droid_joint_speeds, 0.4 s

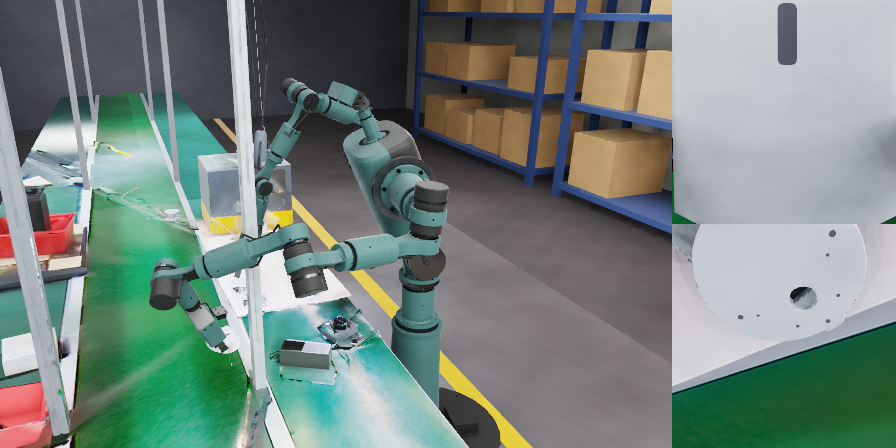R joints 49 119 89 83 5 16 -143, 589 -155 88, 30 -7 -95, 24 97 0, 86. L joints -29 63 39 -47 32 -82 -29, 650 298 106, -30 -40 -87, -44 86 -25, 59. Base. Head 6 63. Camera 555 1583 860, -14 -93 -34, -99 15 0

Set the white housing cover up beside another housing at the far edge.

[0.00, 0.00, 0.00, 0.00, 0.00, 0.00, 0.00, 0.00, 0.31, 0.03, -0.67, 0.33, -0.55, -0.21, 0.70, 0.78, 0.000, 0.000, 0.000, 0.00, 0.00]
